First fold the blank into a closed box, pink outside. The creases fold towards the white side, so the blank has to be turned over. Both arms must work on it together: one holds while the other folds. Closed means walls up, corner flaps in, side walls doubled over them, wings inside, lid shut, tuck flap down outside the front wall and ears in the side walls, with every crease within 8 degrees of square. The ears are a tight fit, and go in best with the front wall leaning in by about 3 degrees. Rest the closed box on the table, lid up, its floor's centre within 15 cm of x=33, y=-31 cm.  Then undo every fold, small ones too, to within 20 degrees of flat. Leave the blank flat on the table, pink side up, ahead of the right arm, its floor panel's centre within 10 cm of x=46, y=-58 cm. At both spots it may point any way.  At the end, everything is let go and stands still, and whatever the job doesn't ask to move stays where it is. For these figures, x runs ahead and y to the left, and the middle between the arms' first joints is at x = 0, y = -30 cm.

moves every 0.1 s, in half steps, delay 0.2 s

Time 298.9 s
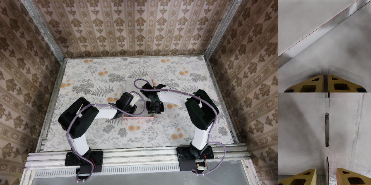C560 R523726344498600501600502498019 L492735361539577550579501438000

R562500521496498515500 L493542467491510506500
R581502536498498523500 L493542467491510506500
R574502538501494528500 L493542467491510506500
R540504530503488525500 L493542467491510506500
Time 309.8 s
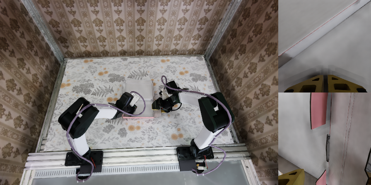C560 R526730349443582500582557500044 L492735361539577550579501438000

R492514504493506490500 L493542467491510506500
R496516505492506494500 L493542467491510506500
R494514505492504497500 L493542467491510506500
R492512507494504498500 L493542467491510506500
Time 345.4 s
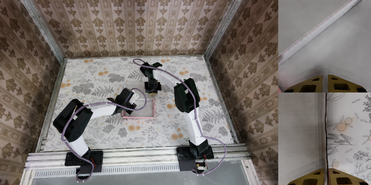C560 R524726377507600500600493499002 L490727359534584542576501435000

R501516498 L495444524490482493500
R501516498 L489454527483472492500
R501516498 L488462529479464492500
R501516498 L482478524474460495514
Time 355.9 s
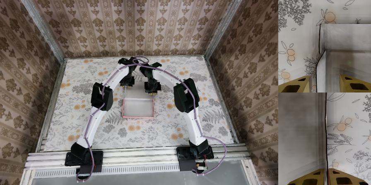C560 R524726377508600500600492499001 L478732397491599508599510497025

hold
hold
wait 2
L500500497500500500476
L500500497500500500476
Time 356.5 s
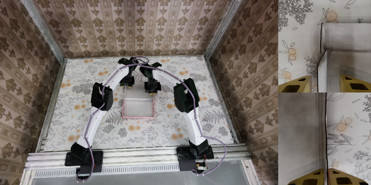C560 R524726377508600500600492499001 L478732397490599508599510497025

L501500498500500500492
hold
hold
hold
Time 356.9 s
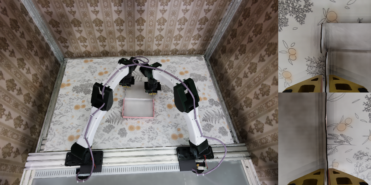C560 R524726377508600500600492499001 L478732397490599508599510497002

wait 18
R500504500497500500517
R500504500497500500517
R500502500499500502513
R498486503
R498484503
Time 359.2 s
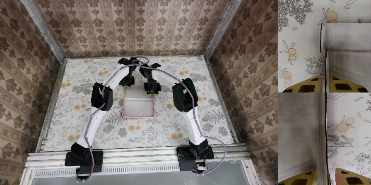C560 R524729376510599498599490499017 L478732397489599509599511497002

R496484502
R496484502
R496484502
R496484502
R496484502
R496464502
R496442502
R498424503
R502412501
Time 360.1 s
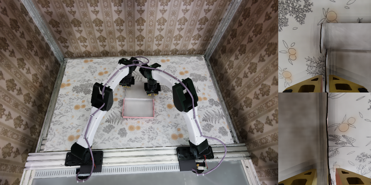C560 R523727377509600498600491499017 L478732397489599509599511497002

R506434492
R512460484494500495500
R514484478492500494500
R512492484492500494500
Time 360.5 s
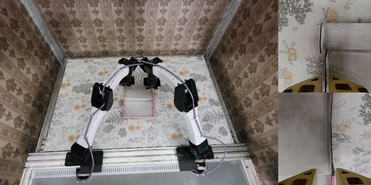C560 R522718379506600502600494499017 L478732397489599509599511497002

R508492489495500496500
R507492490
R506494492
R504494495
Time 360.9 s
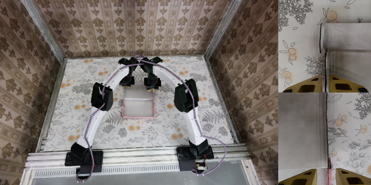C560 R523717378508600500600492499017 L478732397489599509599511497002

R501496498
R499496502
hold
hold
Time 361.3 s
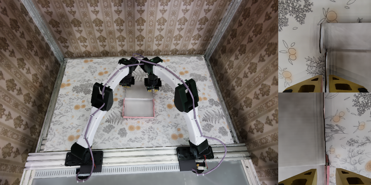C560 R523717377509600498600491499017 L478732397489599509599511497002

hold
R523490502
R546480502
R566472502
R580470500
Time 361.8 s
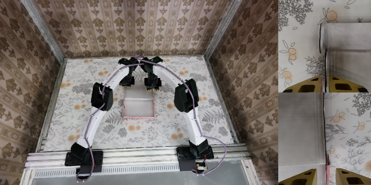C560 R524716377508600499600492499017 L478732397489599509599511497002

R559486505498496513500
R535502504495492526500
R513514510495490539500 L500494500508500499499
R497516518500490550500 L500488500516500499499
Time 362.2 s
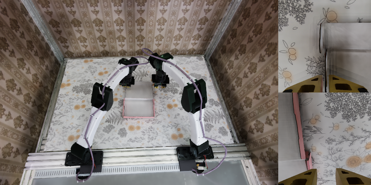C560 R535709378504600499600496495017 L478732397489599509599511497002

R489514524503490555500 L502476501527500498499
R484510528507492558500 L506466509535502497499
R481506531508492559495 L508454516546502495499
R480504530510490560495 L513442525555502494499
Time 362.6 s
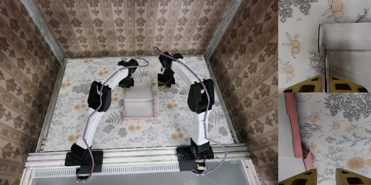C560 R538710379485599497599515494017 L477732393488598513599512498002

R481502528509490562494 L517430533563502493499
R481500528509490562500 L520420540570502490499
R481498528510492563500 L520416540574502491499
R482500527511492561500 L519414537576500490499
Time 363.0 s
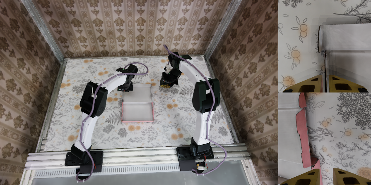C560 R539711382458591497591542493010 L475729389487594532599514499002

R482504524510492563500 L519414532574500491499
R483502525510492563500 L518418526574500491499
R483506520509492547500 L519422522573500490499
R482516514506492532500 L518424516572502491499
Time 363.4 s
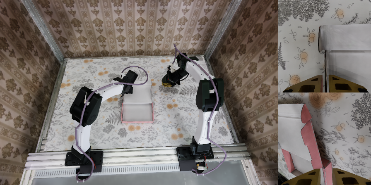C560 R539709384438579499579561493010 L475723388488583555599513502002

R482526507503492520490 L517428510569502492499
R485532504501492516490 L518430506569502492500
R489536504500492513500 L518434499569502492499
R490536503500494510500 L516436495566504492499
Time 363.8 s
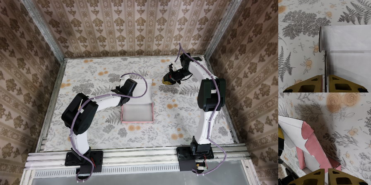C560 R539706386429570501570571496000 L475716385489560579599510506002

R493534502500496507500 L517444500550504493499
R497522500 L518450499545504494499
R499506504 L518454496542504494499
R499498504 L518456496540504493499
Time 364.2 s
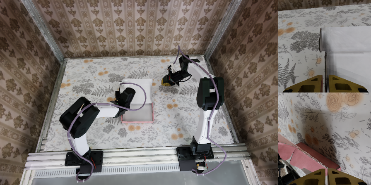C560 R537711386426568499568574497000 L475713383490541591599509507002

L517460498538504493499
L517464498535504494499
L517466498534504495499
L517468498532504494499
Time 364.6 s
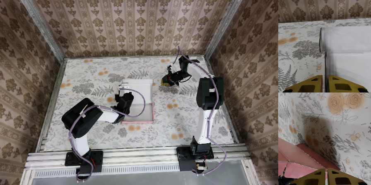C560 R537711386425566500566575499000 L476710380490527596599507508002

L516470495531504496499
L516474499524504495499
L516476502516506495499
L516480505512506494499
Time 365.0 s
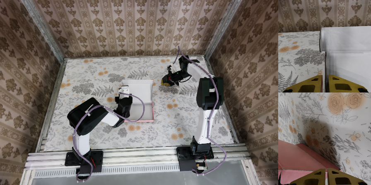C560 R537711386425566500566575499000 L476708378490514598599506509002

L516480505511506496499
L517480508511506496499
L517482508508506496499
L515482506508504496499
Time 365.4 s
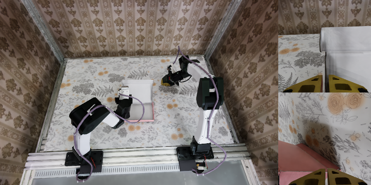C560 R537711387425566500566575499000 L476708378490512599599505509002

L512482507507504498499
L511484506505502496499
L508484506505502496499
L506486505
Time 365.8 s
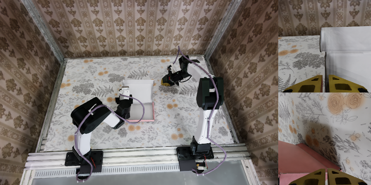C560 R537711387425566500566575499000 L476707378491511599600505508002

L504488505
L502492504
L500496503
hold
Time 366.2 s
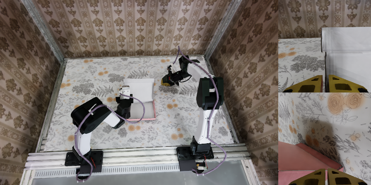C560 R537711387425566500566575499000 L478706379493509599600504507002

hold
hold
hold
L497508500
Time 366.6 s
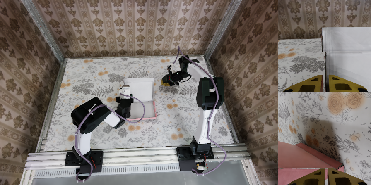C560 R537711387425566500566575499000 L478706379493509599600504507002

L496514499
L496514499
L496512499
L496508499
L496508499
L496508499
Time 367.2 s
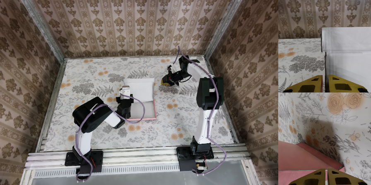C560 R537711387425567500567575499000 L478706379493508599600503507002

L496506499
L496506499499500502519
L496506499499500502519
L497506498499500502514
L497506498
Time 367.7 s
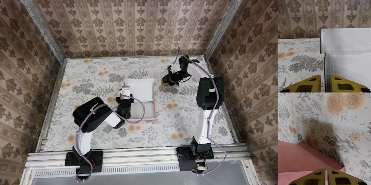C560 R537711387426567500567574499000 L478707379493508599600503507019

L497504498
L497504498
L499502474
L502500451
L504496435
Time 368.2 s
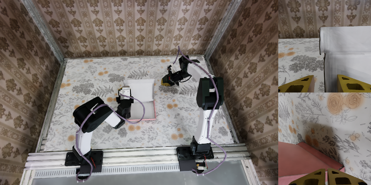C560 R537711387426567500567574499000 L478707379493509599600503507019

L505480431
L497464455506492492500
L488458479508490489500
L488466489498498499500
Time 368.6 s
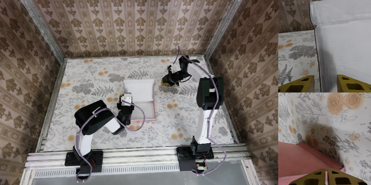C560 R537711387426567500567574499000 L480712369497512599600509502019

L494478485490508510500
L500484483482516521500
L509496482475522529500
L510512480469526537500
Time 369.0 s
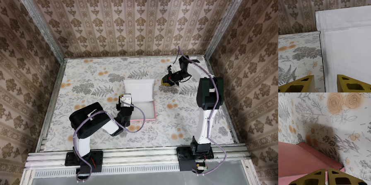C560 R537711387426567500567574499000 L479708367497513599600510502019

L510520477466530542500
L509524474465530543500
L509522474467530543500
L508518479467530543500
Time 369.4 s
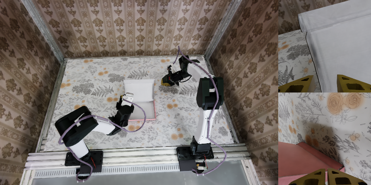C560 R537711387426567500567574499000 L482708364510527596596524484019

L509510482469528541500
L510500483471528538495
L510496480471530538495
L508498479471530538495
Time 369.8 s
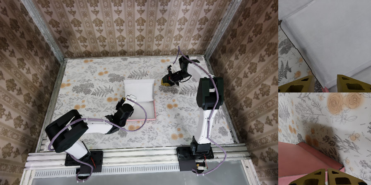C560 R537711387426567500567574499000 L484712360516544588586538465018

L506498479471530538500
L504496478469528537500
L502496477469528537500
L501492476472528537500
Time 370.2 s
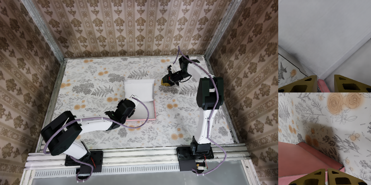C560 R537711387426567500567574499000 L487714358520560578572545447014

L499494474471530538500
L496500472470530540500
L496504472470530540500
L495512471467528543500
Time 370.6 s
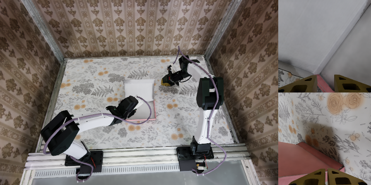C560 R537711387426567500567574499000 L489713355520572567556548432014

L491516468466528545500
L490514467466530545495
L489510464467530543495
L491510463466530542500
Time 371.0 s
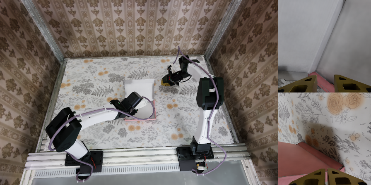C560 R537711387426567500567574499000 L491715353515583554537546419010

L489510462465530543500
L486508462465530543500
L486506459466532545500
L482518461473524535500
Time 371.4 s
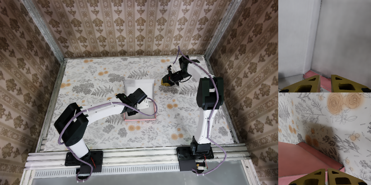C560 R537711387426567500567574499000 L493716351507591541519539410007

L479526464481516526500
L477528470487508518500
L478520476489506514500
L478522476490504513494
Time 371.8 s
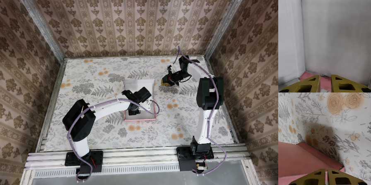C560 R537711387426567500567574499000 L493719350501594534508534406007

L480524477492504511494
L481528478492502511500
L485526484493502510500
L488526486494502508500
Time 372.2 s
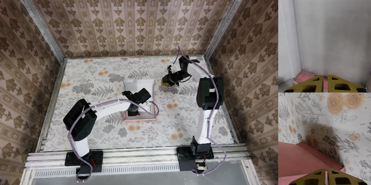C560 R537711387426567500567574499000 L492722348499595532506532405000

L488522486495502506500
L488516486495502506500
L490510487495502506500
L490506487495502506500
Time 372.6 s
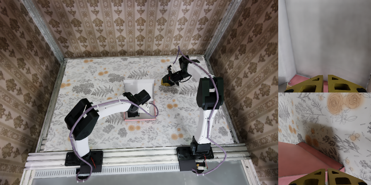C560 R537711387426567500567574499000 L492725348498595531506531405000

L490506487495502506500
L488506486495502506500
L488506486495502506500
L488506486495502506500
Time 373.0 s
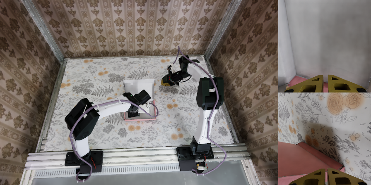C560 R537711387426567500567574499000 L492725348499595532506532405000

L490504487495502506500
L491502488496502505500
L492502491
L492502494
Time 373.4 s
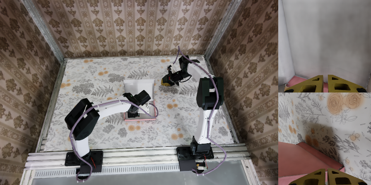C560 R537711387426567500567574499000 L492725348498595531505531405000

L495500496
hold
hold
hold
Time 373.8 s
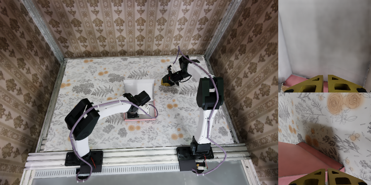C560 R537711387426567500567574499000 L491726347497595530504530405000

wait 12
R498504503499498512500 L499520504500502500500
R494510505499496524500 L495542506500504500500
R491514506498496536500 L495540506
R485520506499494542500 L501530508
R480522503501492546500 L506528509
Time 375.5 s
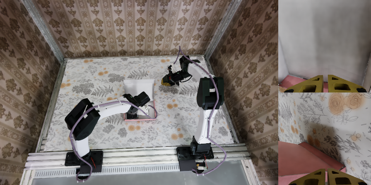C560 R538711387422562500562578497000 L489729345495596528501528404000

R477520498501490548500 L505534506
R453516492501492538500 L499546502
R430512490499494527500 L499550502
R413504489500494517500 L502536507
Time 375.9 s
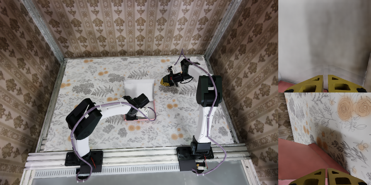C560 R536714389412547499547588499000 L489733345496596528501528404000

R397496490500494513500 L507522510
R422490494502496511500 L509514512
R456488495500500510500 L509514512
R483476490501500508500 L507514510
